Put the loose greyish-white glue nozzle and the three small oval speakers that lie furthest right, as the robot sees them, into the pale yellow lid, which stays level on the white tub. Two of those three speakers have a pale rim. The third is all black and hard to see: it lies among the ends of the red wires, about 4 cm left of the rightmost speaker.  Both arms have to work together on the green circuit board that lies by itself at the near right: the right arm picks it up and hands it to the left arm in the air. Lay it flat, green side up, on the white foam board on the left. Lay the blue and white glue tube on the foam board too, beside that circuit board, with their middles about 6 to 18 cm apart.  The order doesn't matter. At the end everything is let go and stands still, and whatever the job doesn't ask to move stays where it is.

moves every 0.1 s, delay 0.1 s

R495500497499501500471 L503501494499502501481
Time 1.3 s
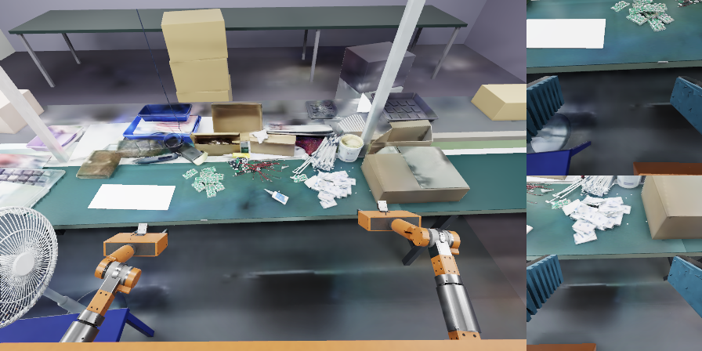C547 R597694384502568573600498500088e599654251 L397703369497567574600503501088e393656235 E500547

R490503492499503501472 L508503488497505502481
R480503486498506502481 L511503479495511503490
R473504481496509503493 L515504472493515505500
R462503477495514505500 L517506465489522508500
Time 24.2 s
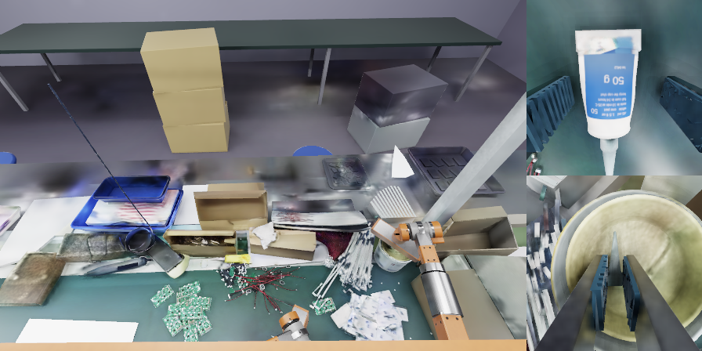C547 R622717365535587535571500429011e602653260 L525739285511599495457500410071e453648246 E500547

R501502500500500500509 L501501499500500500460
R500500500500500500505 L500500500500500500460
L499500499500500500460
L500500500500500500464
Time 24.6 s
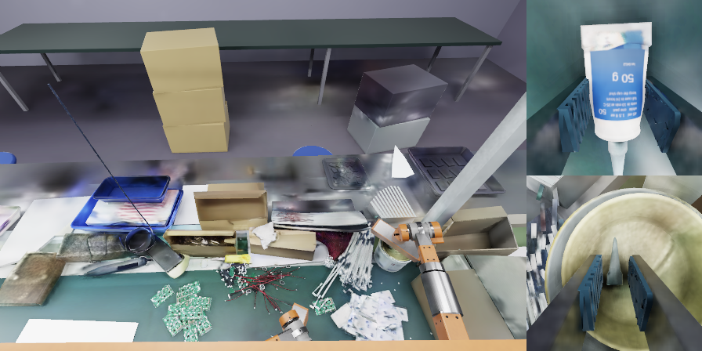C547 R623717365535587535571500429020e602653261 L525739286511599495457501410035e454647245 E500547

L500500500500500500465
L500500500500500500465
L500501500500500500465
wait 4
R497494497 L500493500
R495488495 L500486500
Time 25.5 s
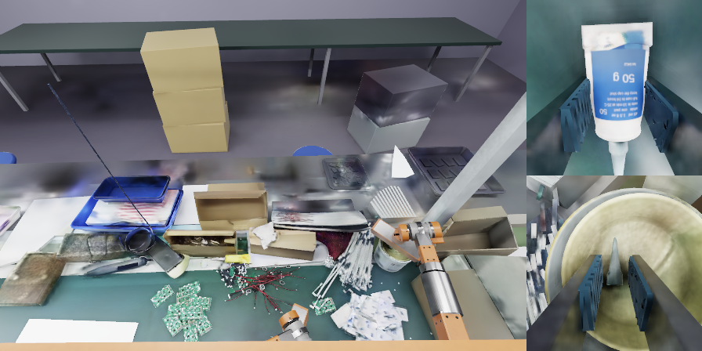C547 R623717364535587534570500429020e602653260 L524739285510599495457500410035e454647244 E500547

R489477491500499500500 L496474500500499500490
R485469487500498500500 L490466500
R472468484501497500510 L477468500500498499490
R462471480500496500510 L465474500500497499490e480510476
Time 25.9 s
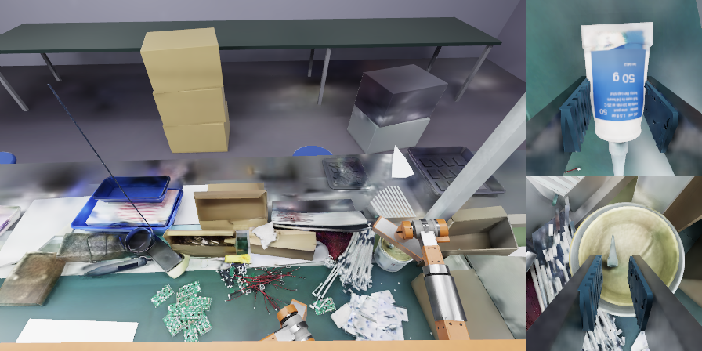C547 R617705359535587536572500430025e599654256 L520726285511599495458500409035e450649240 E500547

R449485479500495500505 L450486500500497500490e471512474
R441498481501495500500 L440495500500496500490
R435506481500494501500 L433501500500496501490
R436508481499494500500 L433501500500496500490
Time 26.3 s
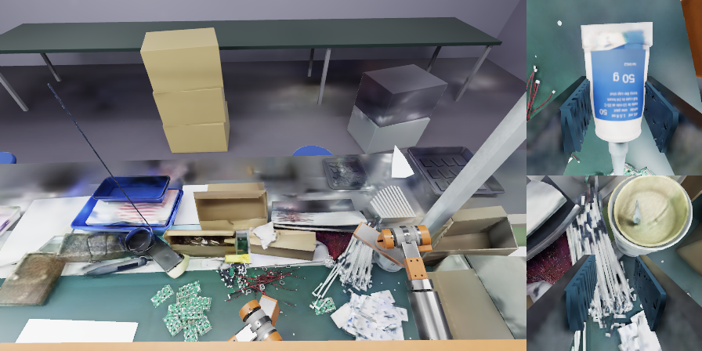C547 R589702349532587538576500435030e584656247 L492722285511599496462500407035e430654231 E500547

R435508481500494500500 L433501501500496500490
R435509481500494501500 L433502500500495501490
R435510480500494501500 L433502501500495501490
R435509480500494500500e464495483 L433501500500495500490
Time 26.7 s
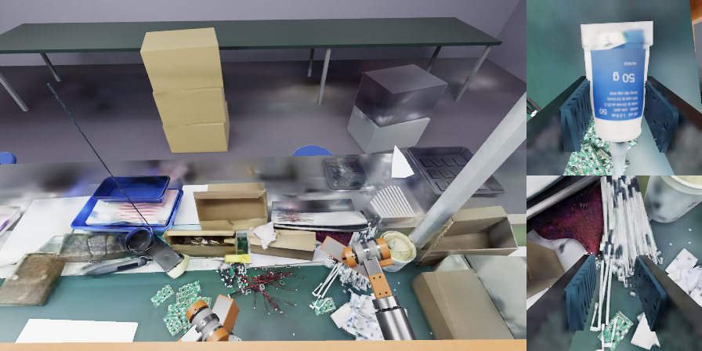C547 R563705341529587541581501442030e571655240 L464722285511599497469500405035e411657224 E500547

R435509480499494500500e463493485 L433501501500495500490
R434509480499494501500 L433501501500495500490
R435508481500495501500 L432500501500495501490
R436508481500495500500 L432500501500495501490
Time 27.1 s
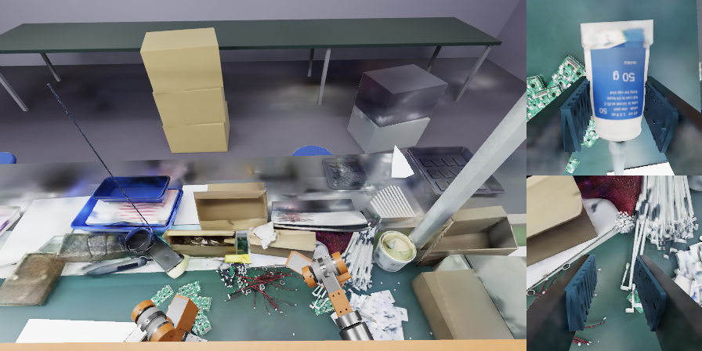C547 R536708333526587543585500448030e558652236 L436722285512599497476500403035e392654218 E500547

R441512484500496500500 L433501501500495501490e448486491
R447516488500497500500 L432501501500495501490e448483492
R464526498 L431500501500495501490
R477533507 L431500501500495501490
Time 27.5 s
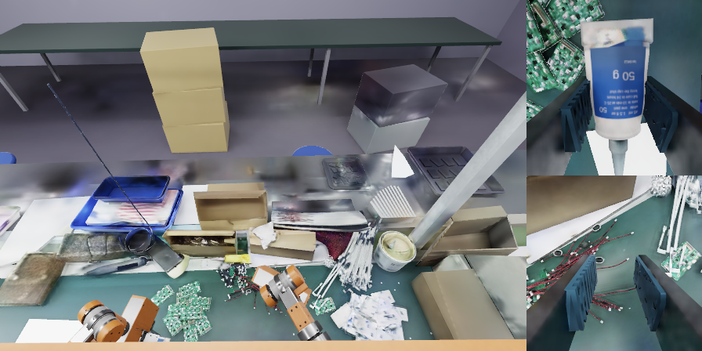C547 R514716328523587544588501452030e548649236 L408722286512599498483500401035e372648214 E500547

R494535512 L432500501500495501490
R503534516 L432500501500496501490
R506525513 L431500500500496501490e457472496
R505516508 L431500501500496501490e459471498
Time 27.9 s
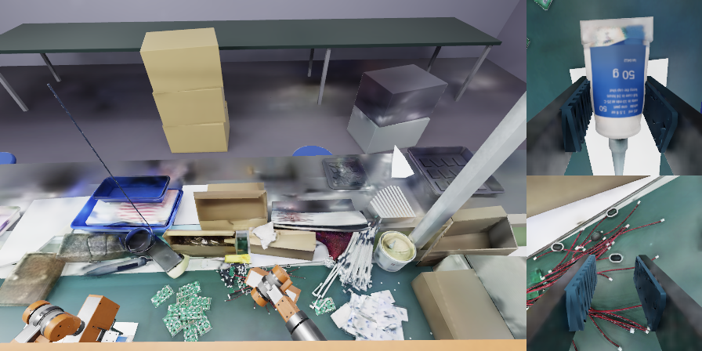C547 R513730333524587544588500452030e547648244 L381722287513599500490501401035e356639211 E500547

R502508504 L430500501500497501490
R501502502 L432499501500497501490
L440505501500497501490
L447511501500497500490
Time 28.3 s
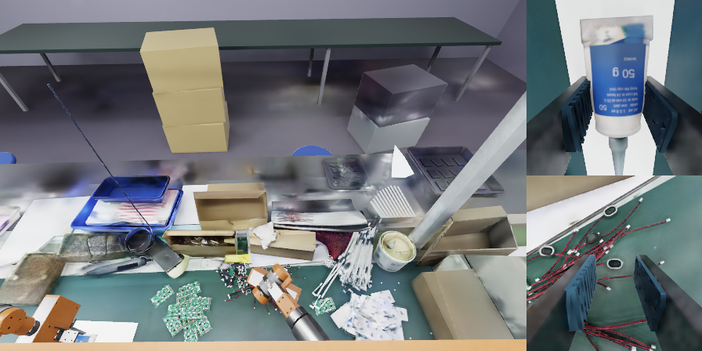C547 R514731335524587544588500452030e547647246 L353722287512599500494501400034e344630212 E500547

L463522500
L476531500
L488527501
Re505502502 L497521500
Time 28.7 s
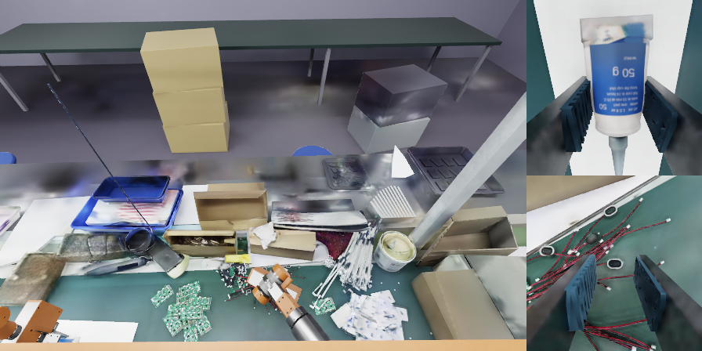C547 R514731335524587544588500452030e547648246 L341733286511599499496500400034e342629214 E500547

Re505502502 L500515500
L500511501
L500505501
hold
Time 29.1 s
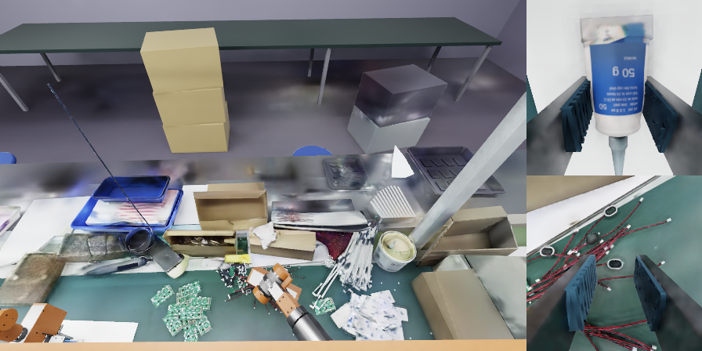C547 R514732335523587544588500452030e548648247 L342738286513599500496500400034e343631216 E500547

hold
hold
R502507503 L500501500500500500528
R504514507 L500500500500500500528
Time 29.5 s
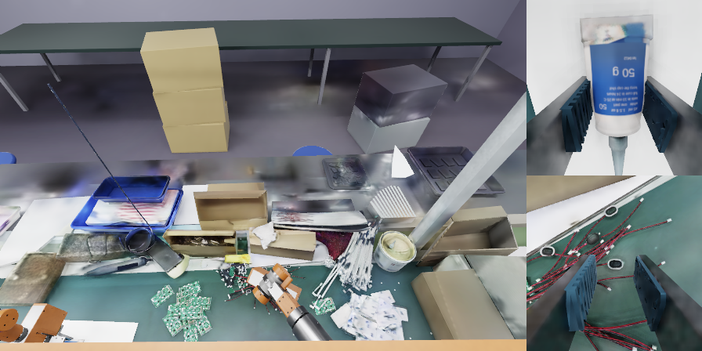C547 R514733335523587544588500452030e548648248 L342738286513599500496500400038e343631216 E500547

R505516508 L500500500500500500523
R504515508 L500500500500500500511
R503510505 L500494500
R502505503 L500488500
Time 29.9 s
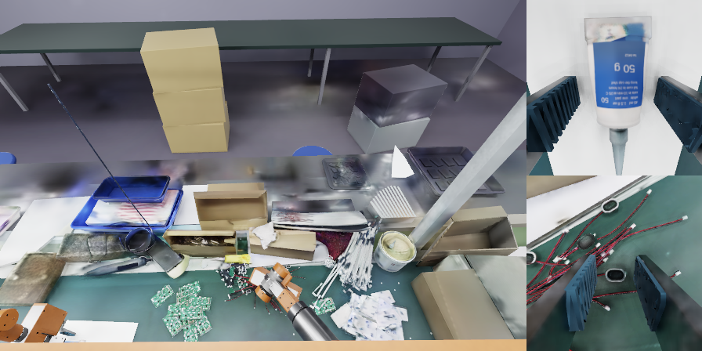C547 R515738338524587544588500453030e549647252 L342737286513599499496500400061e343630216 E500547

R501502502 L501478500
R501502501 L500470499
L499467499
L499467500
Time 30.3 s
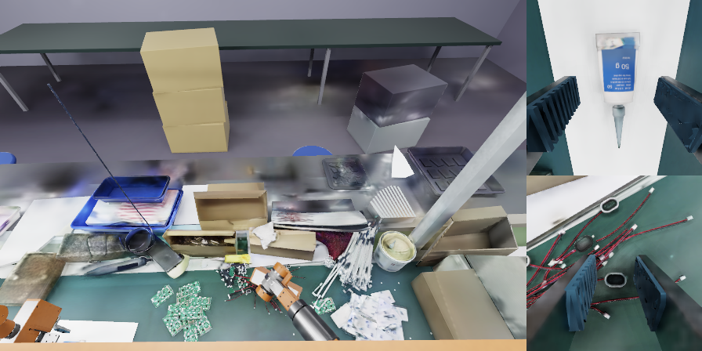C547 R516739339524587544588500453030e549647253 L342726287512599500496500400061e340627214 E500547

L499476500
L499485500
L499493499
L499498500
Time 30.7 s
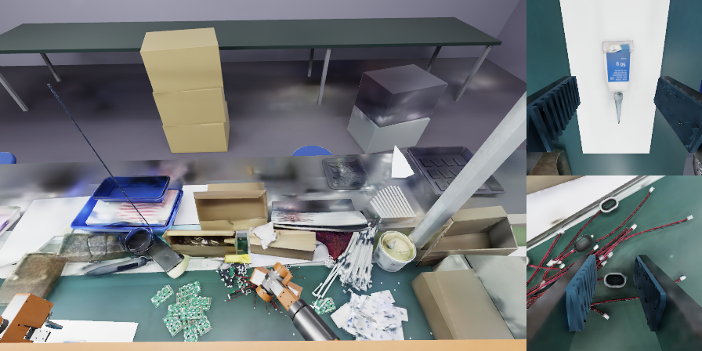C547 R516739339524587544588500452030e549647253 L342718287512599500495500400061e337624212 E500547

hold
hold
hold
R500500501500500500469
R500500500500500500469
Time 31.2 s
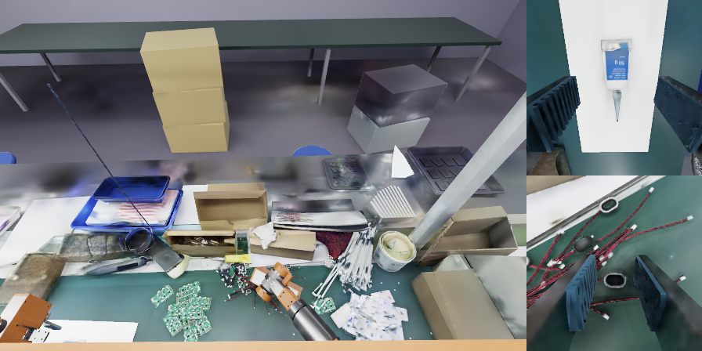C547 R516739339524587544588500452021e549647253 L342718287512599500495500400061e337623212 E500547

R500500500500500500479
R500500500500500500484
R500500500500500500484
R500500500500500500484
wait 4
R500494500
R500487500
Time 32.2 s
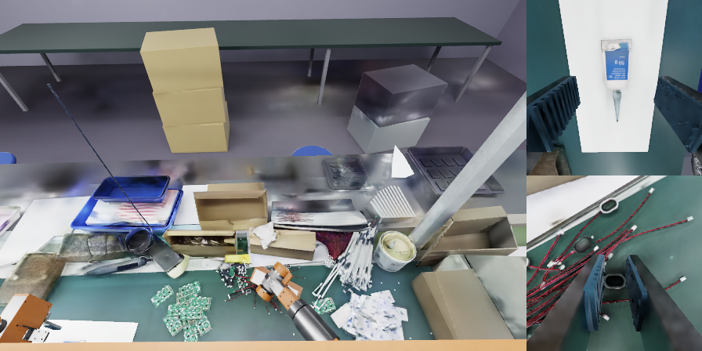C547 R516739339524587544588500452017e549647252 L342718287512599500495500400061e337623212 E500547

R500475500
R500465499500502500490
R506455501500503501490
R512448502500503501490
